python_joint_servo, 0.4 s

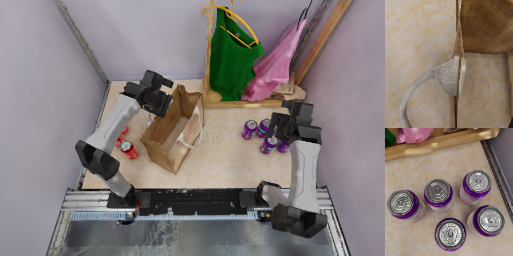R joints -14 58 66 -61 0 0, 218 -361 212, 58 -15 -80, -25 -97 0, 74. L joints -26 96 102 -66 -3 2, 337 157 224, 46 -16 -87, -43 -90 -7, 48. Camera -159 -17 942, 50 3 -86, 0 -100 -3
right.servo_j([-0.253, 1.011, 1.156, -1.072, 0.000, -0.002])
right.gripper.move(0.074)
left.servo_j([-0.449, 1.681, 1.776, -1.156, -0.060, 0.036])
left.gripper.move(0.048)

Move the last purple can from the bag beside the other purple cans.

left.servo_j([-0.449, 1.688, 1.829, -1.204, -0.060, 0.036])
left.gripper.move(0.052)
